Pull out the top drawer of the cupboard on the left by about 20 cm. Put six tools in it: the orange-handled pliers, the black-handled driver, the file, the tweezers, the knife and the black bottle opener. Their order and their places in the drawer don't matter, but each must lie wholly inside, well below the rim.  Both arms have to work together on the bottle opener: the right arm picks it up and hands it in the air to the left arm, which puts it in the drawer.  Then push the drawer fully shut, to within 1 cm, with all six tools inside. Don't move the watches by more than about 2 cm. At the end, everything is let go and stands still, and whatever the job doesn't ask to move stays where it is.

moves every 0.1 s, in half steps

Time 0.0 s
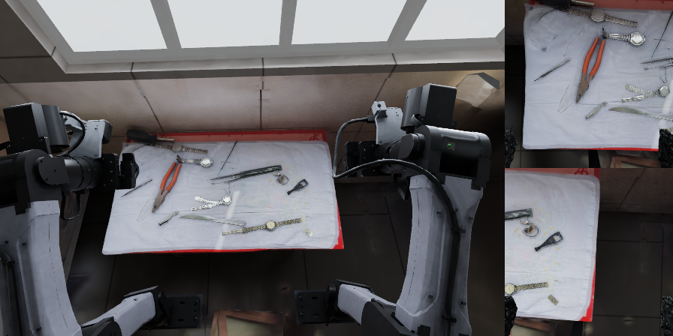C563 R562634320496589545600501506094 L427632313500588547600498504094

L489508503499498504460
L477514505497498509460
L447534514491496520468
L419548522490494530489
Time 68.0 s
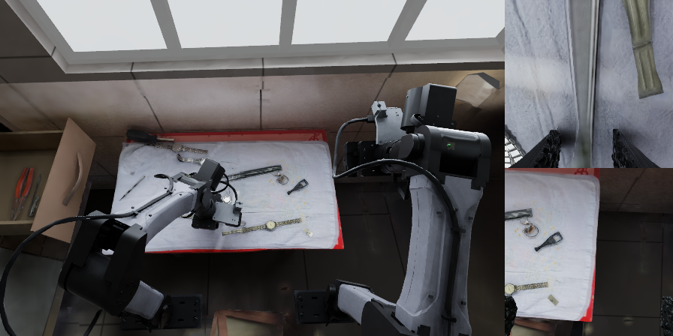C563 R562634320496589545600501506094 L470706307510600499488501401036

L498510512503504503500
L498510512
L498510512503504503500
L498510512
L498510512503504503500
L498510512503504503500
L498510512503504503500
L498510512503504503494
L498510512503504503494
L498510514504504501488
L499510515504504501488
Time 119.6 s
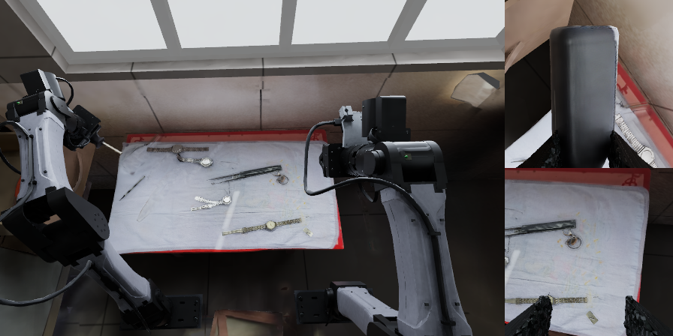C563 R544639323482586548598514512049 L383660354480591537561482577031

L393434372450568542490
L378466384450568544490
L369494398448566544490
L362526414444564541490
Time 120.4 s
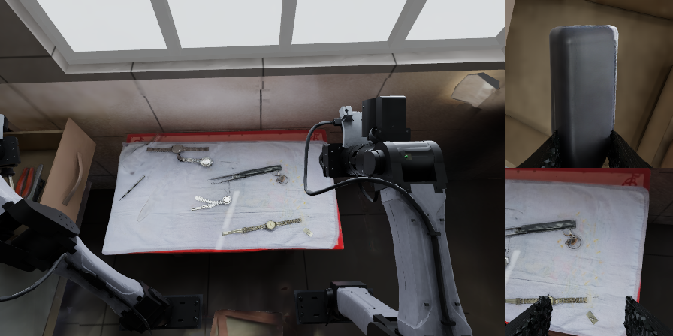C563 R544639323482586548598514512049 L342655331461589523589530533031

L399580473471538524490
L427598486478528516490
L446614493482518509490
L458618501489510503490
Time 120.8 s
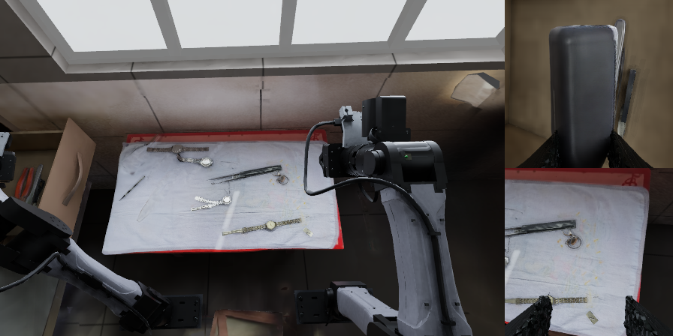C563 R544639323482586548598514512049 L330666327458588520590540515031

L462618500491504501490
L467610498494502500490
L472606495494500500490
L478594495
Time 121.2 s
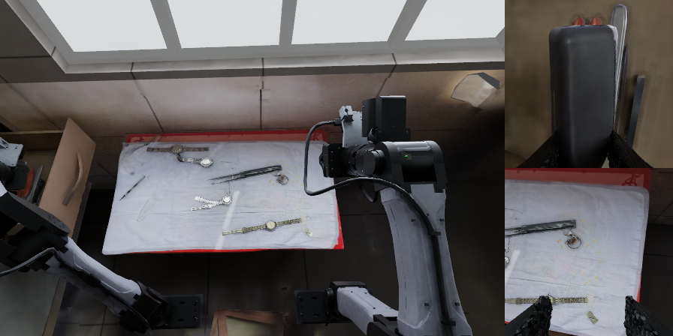C563 R544639323482586548598514512049 L326683328459589518591540511031

L483586494
L490562492
L492544491
L493530489
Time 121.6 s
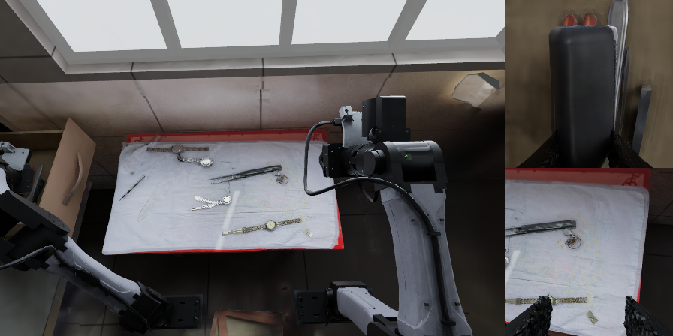C563 R544639323482586548598514512049 L324689329458589519591541511031

L496528488495498496490
L501530485493498496490
L501530485493498496490
L502524486495498496490
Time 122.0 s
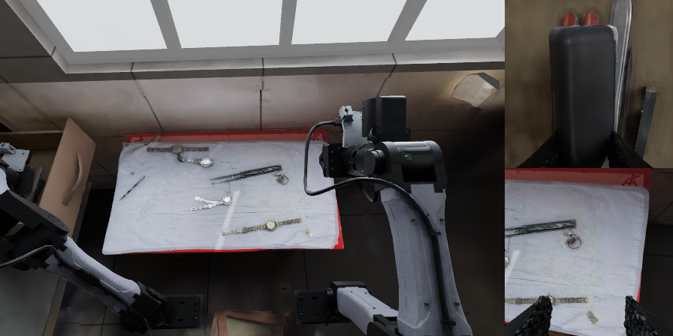C563 R544639323482586548598514512049 L324690328458589519591541511031

L502518488495498496490
L503512492
L501506496
L503502499
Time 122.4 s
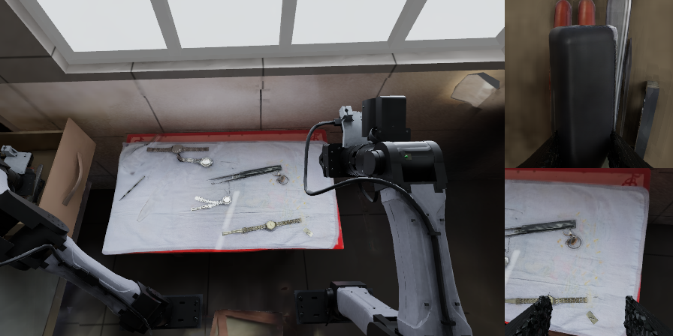C563 R544639323482586548598514512049 L324693327459590517591540511031

hold
hold
hold
L503498499
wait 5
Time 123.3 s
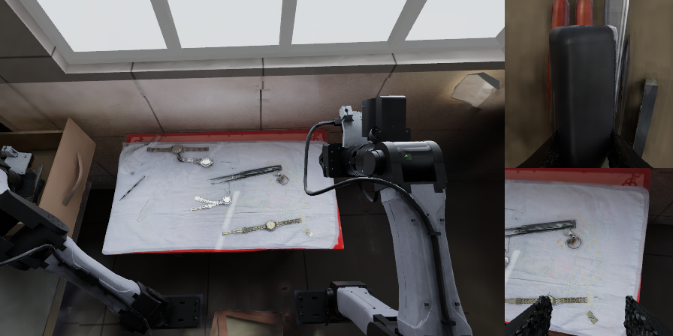C563 R544639323482586548598514512049 L324693327459590516591539511031

hold
L499496502
L499496502
L499496502
L499496502
L499496502501500503514
L499496502501500503511
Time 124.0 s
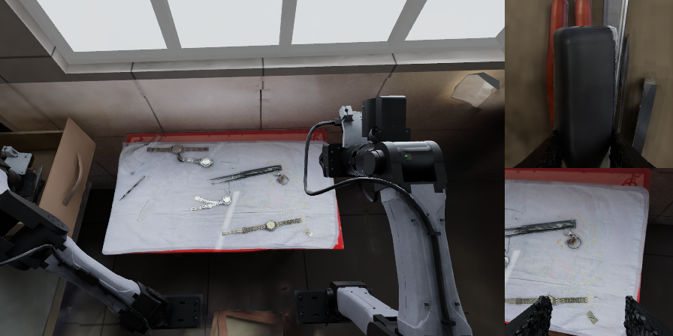C563 R544639323482586548598514512049 L324693327460590516591539511037

L499496502501500503508
L497496501
L497496501
L497496501
L502472501
L504448501
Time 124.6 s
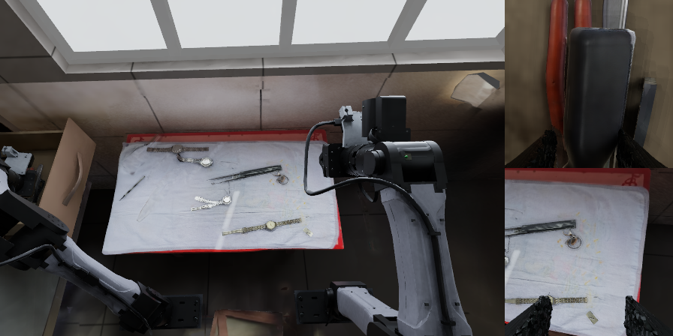C563 R544639323482586548598514512049 L324693326460590516591539511042

L512406502
L519368500
L534344499
L555340493
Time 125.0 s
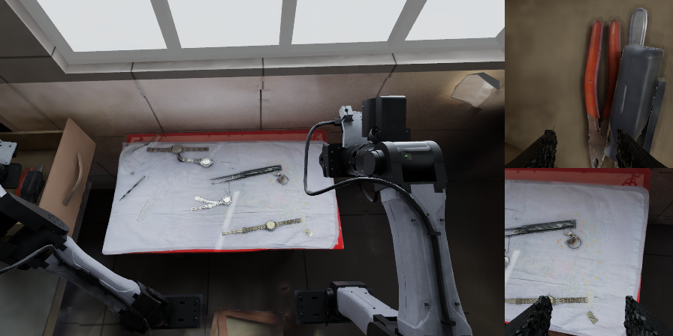C563 R544639323482586548598514512049 L323676328456588518590543512042

L588352489496498501500
L613370483492496504500
L631408480489494509500
L630436482491492516500
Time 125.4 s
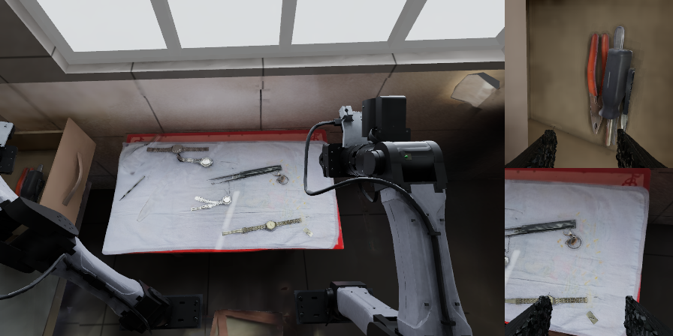C563 R544639323482586548598514512049 L334658329451585518587548510042

L626468483490488524500
L613478489496484532500
L617482497498482546500
L625480499501480555500
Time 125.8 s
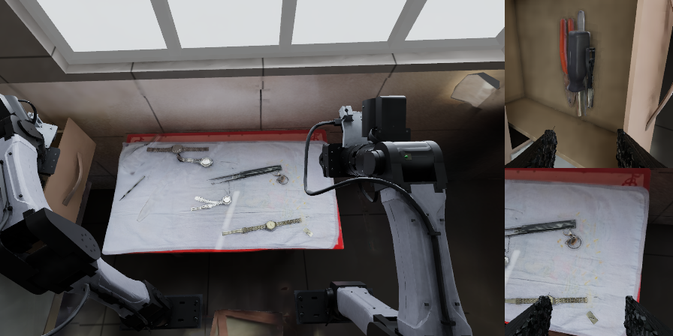C563 R544639323482586548598514512049 L361658328441580509580559504042

L602510498503480562500
L569538495503478566500
L508574490503476560500
L463588490505478554500
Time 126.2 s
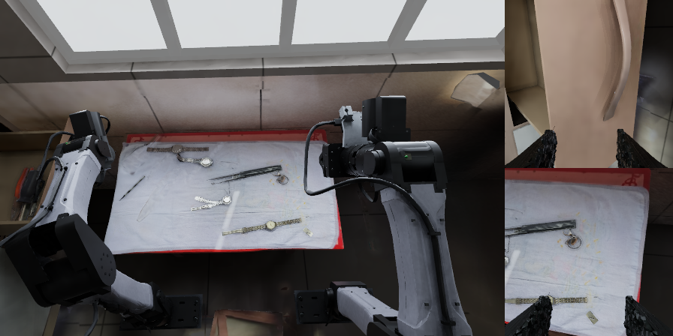C563 R544639323482586548598514512049 L376669327422562504563578501042

L448566498509482543500
L451554507508488534500
L463522509507492523500
L477504507505494516500
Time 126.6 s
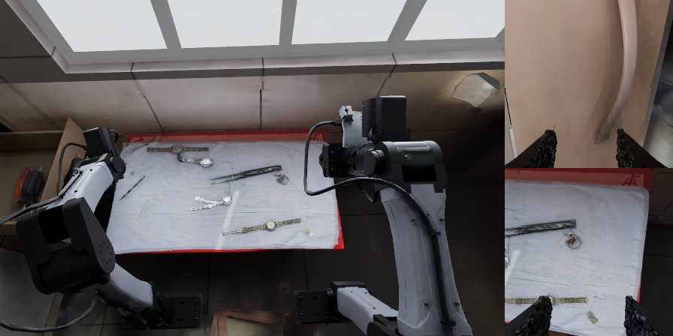C563 R544639323482586548598514512049 L370678327414551503551586506042

L485498501503494511500
L491504495498496506500
L494510492496496505500
L495512490495496503500
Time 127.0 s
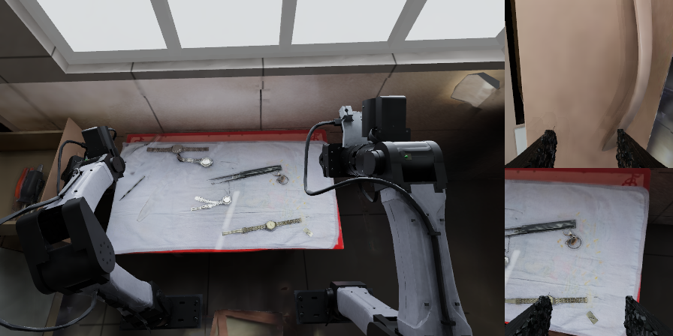C563 R544639323482586548598514512049 L369676328412548503548587509042

L495514490493496502500
L497512491494498500500
L498506493
L501502496
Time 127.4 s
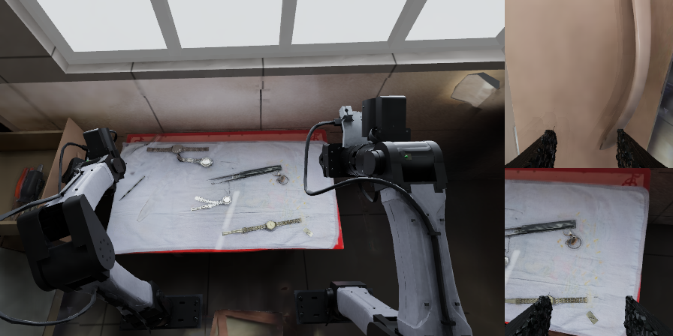C563 R544639323482586548598514512049 L369678327412548501548588507042

hold
hold
L485500499500500500491
L469500498500500500491
L454500499500500500482
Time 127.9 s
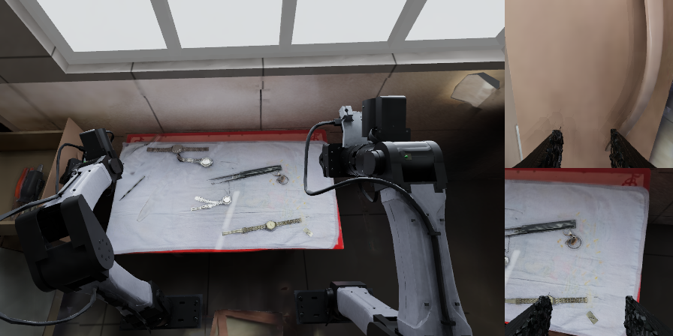C563 R544639323482586548598514512049 L366677326412547499547588507030

L446502503503502499482
L437502513503504497483
L426498520505508497489
L405496521507508498494
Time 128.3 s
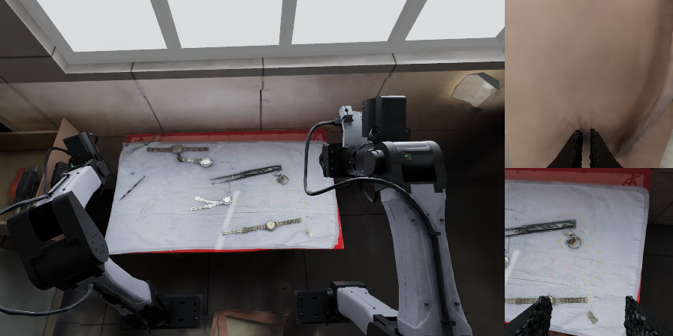C563 R544639323482586548598514512049 L357679323412547496547588505007

L389490522509508499500
L380486526511508499500
L377484527511508499500
L379484527511510499500
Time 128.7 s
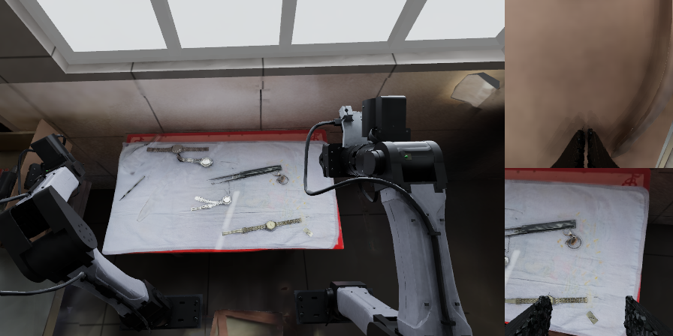C563 R544639323482586548598514512049 L339680322413548494548588506005

L379486527511512499500
L381486528510512501500
L381486528510512501500
L398486529510514501500
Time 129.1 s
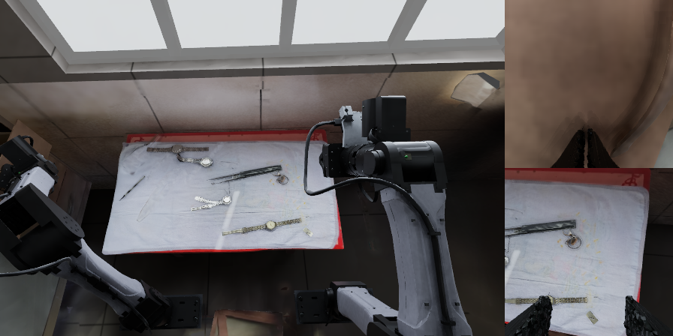C563 R544639323482586548598514512049 L321680322413548493548588506005

L413486528510514501500
L440488529511514499500
L456486530511514499500
L467488531511512499500
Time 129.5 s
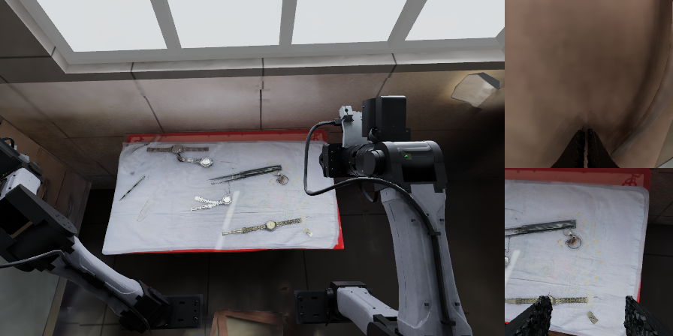C563 R544639323482586548598514512049 L312680322413548494548588506005

L471488530511512499500
L469488530510512501500
L468488527510512501500
L473488525508510501500
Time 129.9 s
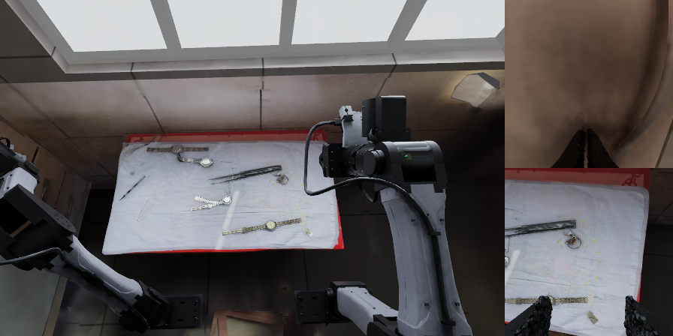C563 R544639323482586548598514512049 L310680322413549495548587505005

L477488526510510501500
L477488524512510502500
L477488524514508502500
L477488524514508502500
